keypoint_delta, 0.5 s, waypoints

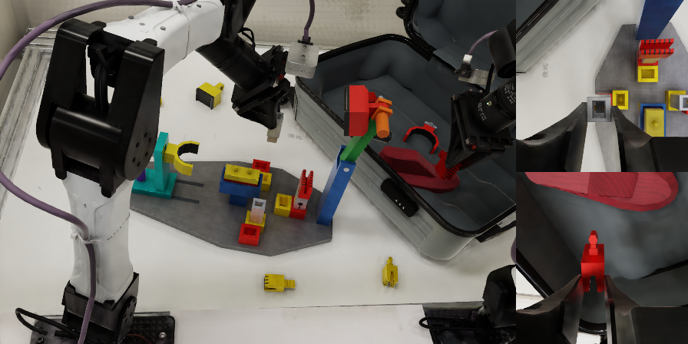R 420 553 533, -13 94 30, 99 10 12, 20. L 96 527 573, 77 64 -3, -12 11 -99, 21. Camera 710, 10 76 64, 99 -13 0

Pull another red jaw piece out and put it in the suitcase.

R504580507537507496499500493 L499565494501495504497504463
